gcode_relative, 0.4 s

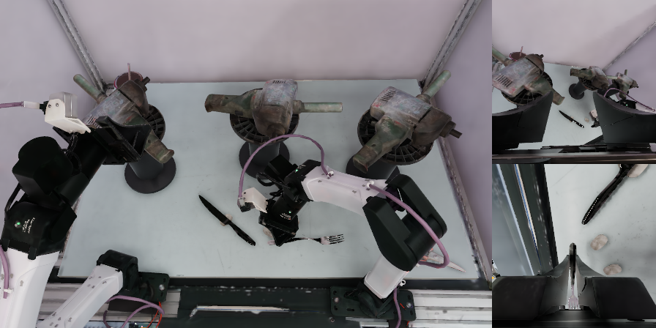R 136 -67 61, -34 45 -82, 93 2 -37, 14. L 219 242 405, 97 -24 -8, -19 -90 40, 85. Camera -192 -49 967, 52 8 -85, 8 -100 -4

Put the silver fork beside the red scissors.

T1 G91 G1 X1.0 Y-16.7 Z5.3 A-7.2 B6.1 C-13.1 S0.0
